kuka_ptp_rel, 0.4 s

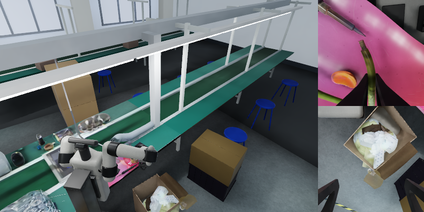R joints -65 89 -89 -130 -4 30 -51, 267 -297 156, -1 0 -100, 100 -1 -1, 89. L joints -47 27 -97 -115 31 70 1, 215 10 28, 5 -4 -100, -99 11 -5, 10. Camera -748 -570 1439, 83 12 -55, 15 -99 0

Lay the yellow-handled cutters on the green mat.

L: PTP_REL {A1 0.32, A2 -0.32, A3 0.07, A4 0.14, A5 0.29, A6 0.31, A7 0.37}
L: GRIP(0.0)
